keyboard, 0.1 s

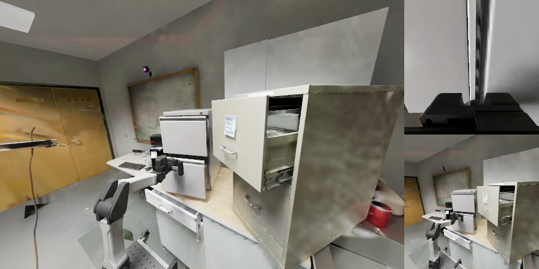R -238 391 879, 34 3 94, -1 100 -2, 10. Camera 730, -1 23 97, 100 5 0

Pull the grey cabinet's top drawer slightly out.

> s1 x5
